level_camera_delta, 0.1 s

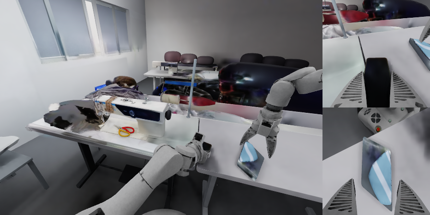R 490 506 502, 0 100 0, -73 0 68, 119. L 227 546 537, 46 57 68, 83 1 -56, 73. Base. Camera 581, 0 46 89, 100 0 0

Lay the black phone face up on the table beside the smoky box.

R500500500500500500501 L527501497500506499494 B500500500
